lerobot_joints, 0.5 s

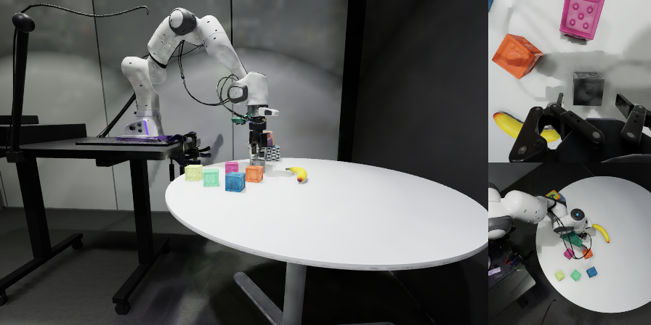R joints -16 46 -6 -107 9 152 -49, 582 -231 72, 1 0 -100, -36 93 0, 84. Camera 582 -1221 245, -6 98 -20, 100 6 0
{"j1.pos": -15.6, "j2.pos": 46.0, "j3.pos": -5.8, "j4.pos": -106.7, "j5.pos": 9.2, "j6.pos": 151.5, "j7.pos": -48.6, "grip.pos": 100}

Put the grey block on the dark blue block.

{"j1.pos": -16.2, "j2.pos": 51.3, "j3.pos": -5.0, "j4.pos": -103.9, "j5.pos": 9.5, "j6.pos": 154.0, "j7.pos": -49.2, "grip.pos": 100}
